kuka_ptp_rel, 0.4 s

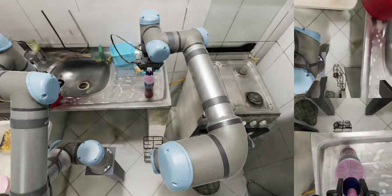R joints 102 -102 93 -82 -91 -168, 367 -41 327, 0 0 -100, 0 100 0, 27. L joints 86 -132 97 -58 -91 -99, 160 369 400, 7 0 -100, 99 8 7, 88. Camera -196 -25 981, 53 0 -85, 0 -100 0

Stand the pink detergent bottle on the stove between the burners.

R: PTP_REL {A1 0.02, A2 0.71, A3 -4.23, A4 3.50, A5 0.00, A6 0.02}
R: GRIP(0.0)
L: GRIP(87.4)
